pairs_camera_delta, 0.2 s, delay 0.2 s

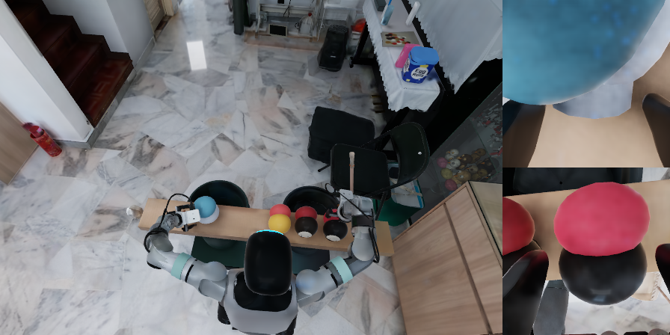R 342 197 1024, 3 38 93, 99 11 -8, 75. L -248 204 1110, 37 1 93, 19 98 -9, 69. Camera 1869, 1 -57 -82

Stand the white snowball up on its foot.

R: position x=+0 y=+0 z=+0 grip=+1 | L: position x=+3 y=-2 z=+9 rotation rx=+0.3 ry=-0.3 rz=-0.1 grip=-1
